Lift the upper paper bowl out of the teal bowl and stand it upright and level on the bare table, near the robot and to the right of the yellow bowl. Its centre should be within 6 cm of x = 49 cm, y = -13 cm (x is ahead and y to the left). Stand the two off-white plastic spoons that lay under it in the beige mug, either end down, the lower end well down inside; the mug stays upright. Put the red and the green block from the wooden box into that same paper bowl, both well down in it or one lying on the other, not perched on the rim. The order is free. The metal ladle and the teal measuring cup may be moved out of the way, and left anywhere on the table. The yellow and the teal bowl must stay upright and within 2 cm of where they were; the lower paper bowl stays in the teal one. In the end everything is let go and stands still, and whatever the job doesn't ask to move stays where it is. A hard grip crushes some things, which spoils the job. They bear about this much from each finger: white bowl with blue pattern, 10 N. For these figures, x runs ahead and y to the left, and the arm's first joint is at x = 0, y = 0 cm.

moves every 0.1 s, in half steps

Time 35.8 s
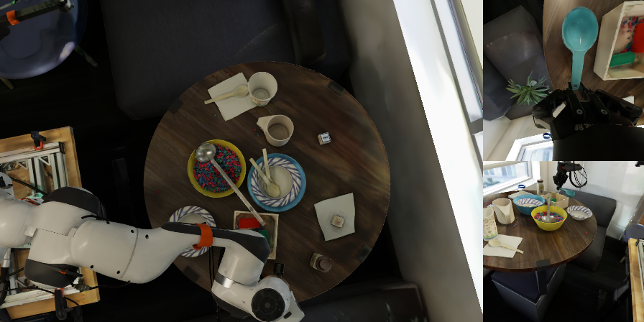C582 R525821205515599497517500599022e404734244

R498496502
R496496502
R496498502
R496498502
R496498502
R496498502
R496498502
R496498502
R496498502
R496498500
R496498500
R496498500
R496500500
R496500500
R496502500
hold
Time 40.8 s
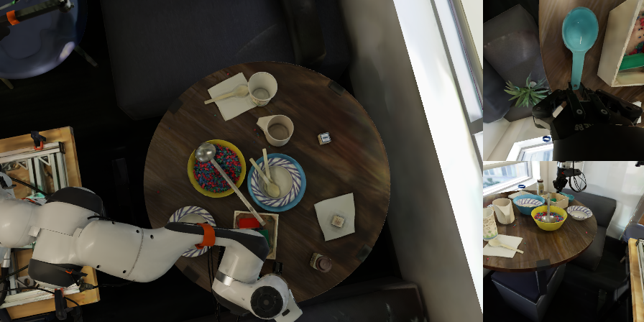C582 R525828205515599497517500599022e405735244

hold
R500500502500500500518
R500500500500500500518
R500500500500500500518
R500500502500500500511
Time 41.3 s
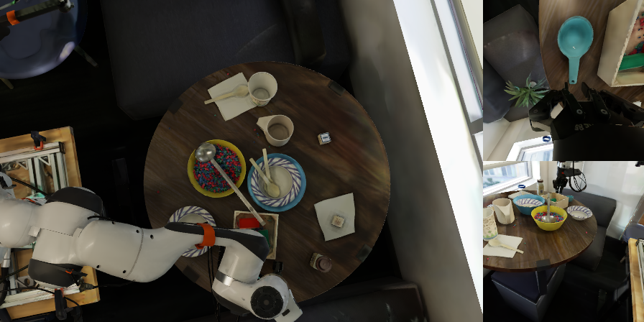C582 R525828205515599497517500599039e405735244

hold
hold
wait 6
R500460500
R500420500
R495416510496484500500
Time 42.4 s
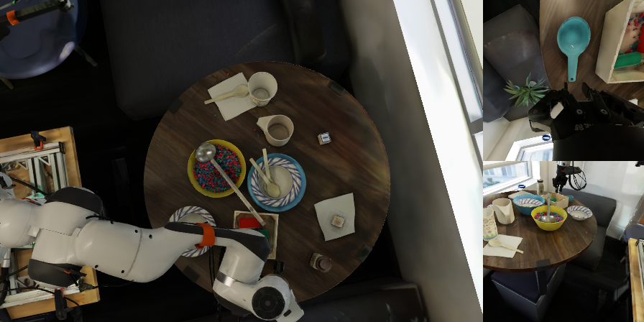C582 R526824206515599498516500599040e404735244

R485426517492470499500
R478450526490458499500
R471472532488452499500
R467484537486448499505
R467486537486446497505
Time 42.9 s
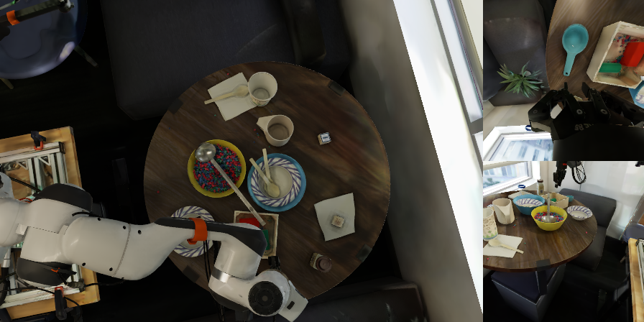C582 R525816210516599497490504599042e401729246

R467488535486446495505
R467486533486446495500
R466488531485446493500
R469488533485446493500
R469488533485446493500
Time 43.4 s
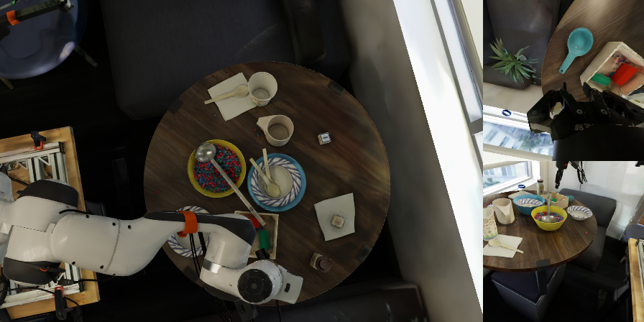C582 R522814216520598497458512590045e396723247

R469488533485444493500
R469490533485444493500
R469490533485444493500
R469490533485446493500
R468490531485446493500
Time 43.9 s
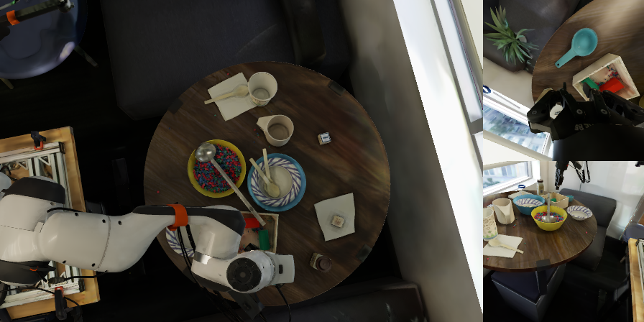C582 R520814222523597497431519569045e392719248

R468490531487446493500
R470490530487444493500
R470490528485444493500
R470490528485444493500
R470492530485444493500
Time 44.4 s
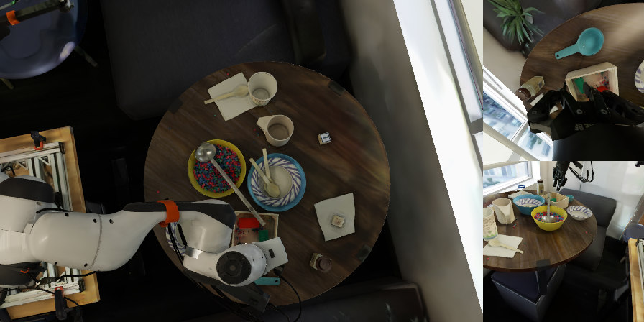C582 R517813227526597500412524541045e388716248

R471492532485444493500
R471494532485448491500
R472496532487454493500
R472496528489460493500
R478494520492472495500
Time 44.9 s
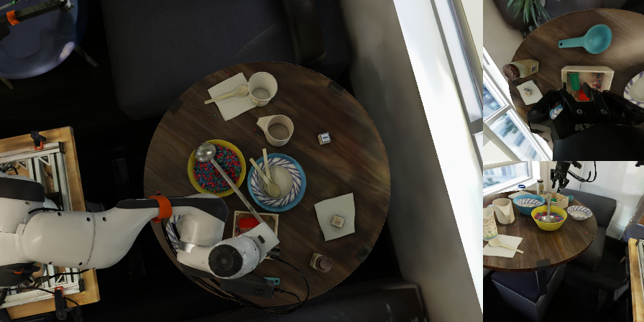C582 R514814232528596502405527513045e385713248

R479494516492478495500
R481496516491478493500
R481498518491476493500
R479500518491474493500
R479498516494478494500
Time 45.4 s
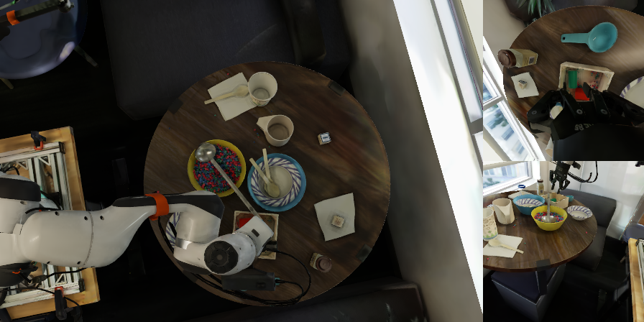C582 R513815235529596503404529499045e384712248

R483494511494484494500
R487492507496490494500
R488490505496494494500
R488490505498496494500
R488490505498496496500
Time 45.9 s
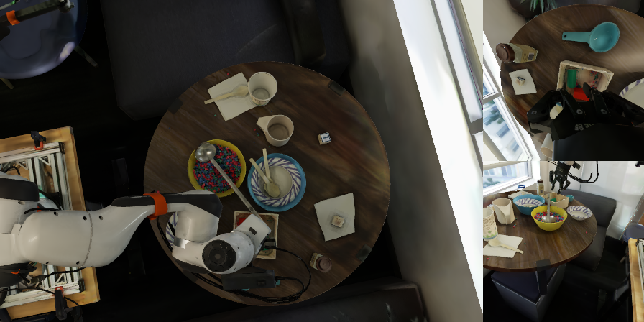C582 R512816236529596504404529494045e383712248

R490490505498496496500
R490492503
R492494501
R494498500
hold
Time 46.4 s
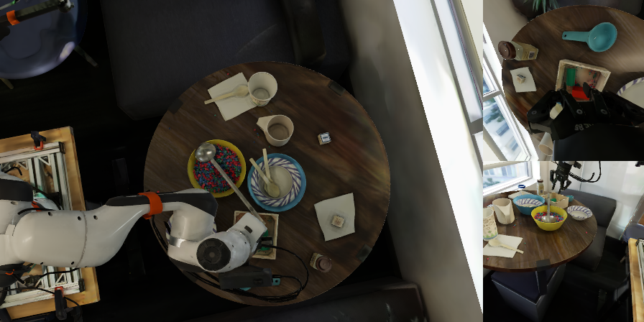C582 R511814236530595503405531493045e381711247

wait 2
R504502500
R504502500
R504502500
R504502500
R504502500
R504500500
R504500500
R504502500
R504500500
R504500500
R504502500
R504500500
R504502500
R512526499500500498493
R518550497498500498493
R518550497498500498494
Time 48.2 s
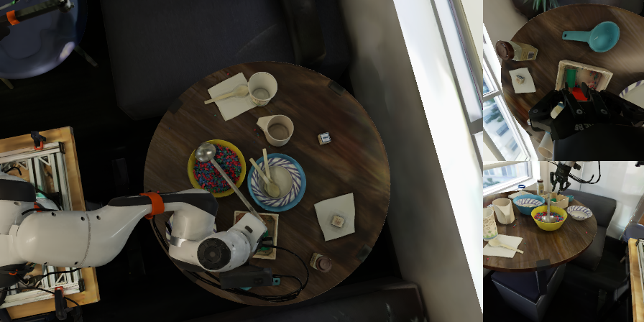C582 R512818236531595503405531492037e383712247

R520556498
R520550502
R520544502
R520538504
R518532505
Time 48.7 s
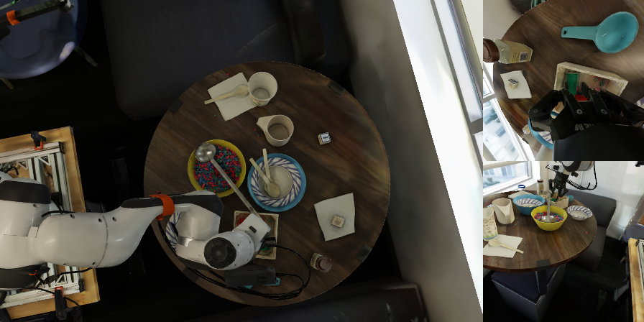C582 R514827236531595503405531492037e388716246

R514524505
R510516505
R510512505
R508512505
R510514505
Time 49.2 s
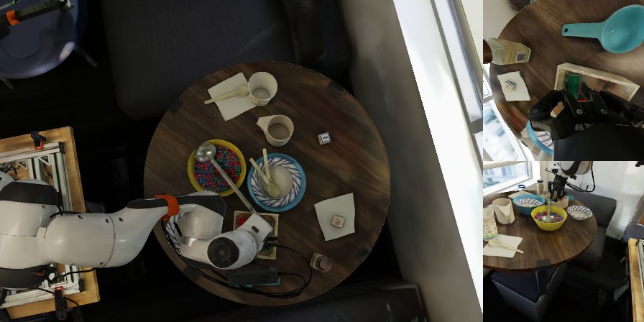C582 R516831236531595503405531492037e391718246

R510518505
R508514505
R506508506
R504504506
R504500506
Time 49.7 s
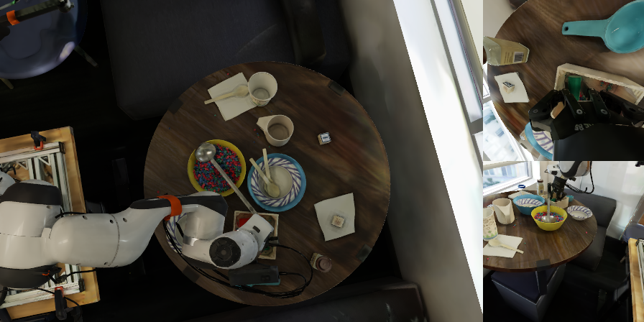C582 R517833236531595503405531492037e392719246

R502498506
R502500506
hold
hold
hold
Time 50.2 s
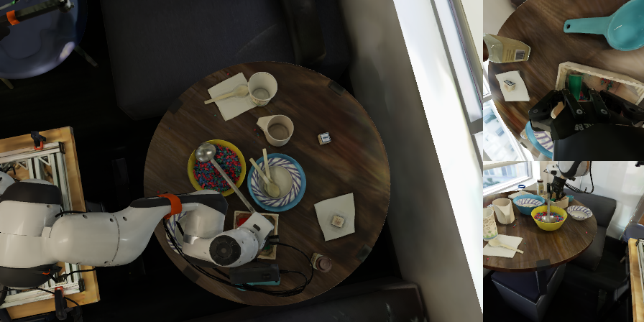C582 R517832237531595503405532492037e392719246

hold
hold
hold
hold
hold
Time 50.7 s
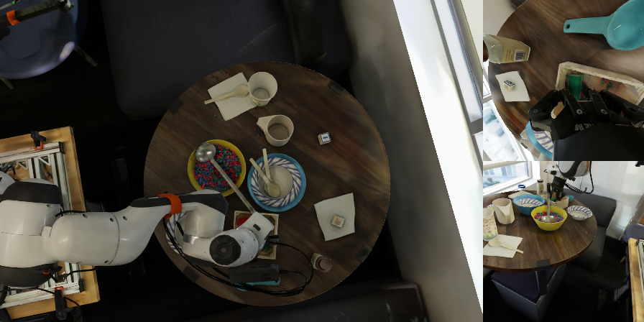C582 R517832237531595503405531492037e392719246

R498500498500500500473
R498500498500500500473
R498500498500500500476
R498500500500500500481
R498500500500500500481
R498500500500500500481
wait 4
R494480494
R487460487
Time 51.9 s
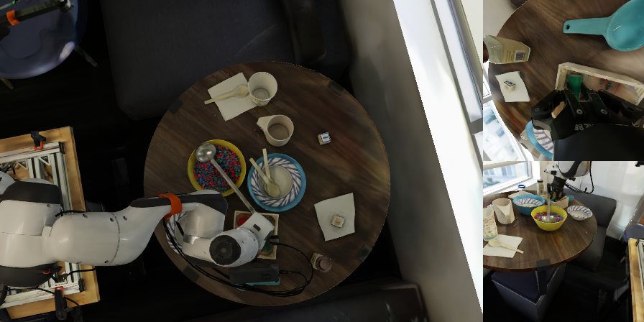C582 R517832236531595502405532492030e392719246

R485434489
R483410493
R480396502
R478390504
R451414510502508506490
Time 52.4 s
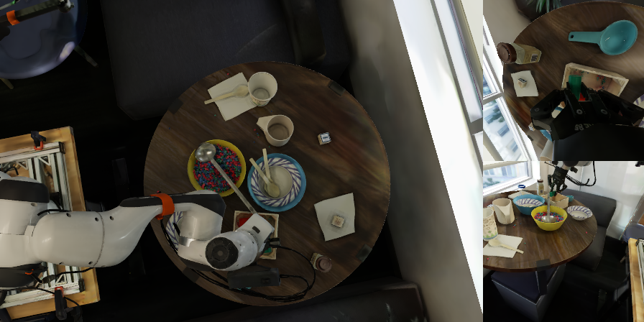C582 R517819235533594502406533493030e386714247

R425438514503518508490
R403462518503524510490
R387476521505532512490
R377480522505538514490
R401482516503530512490
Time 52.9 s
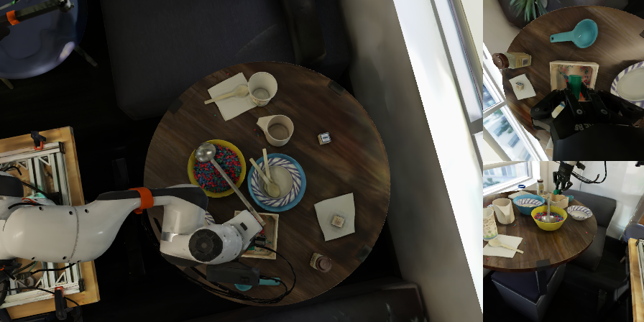C582 R504814238529596499405529511030e377707250

R401482516503532512490
R397484518503538512490
R387488519503544512490
R381488522505546512490
R377490522505548514490
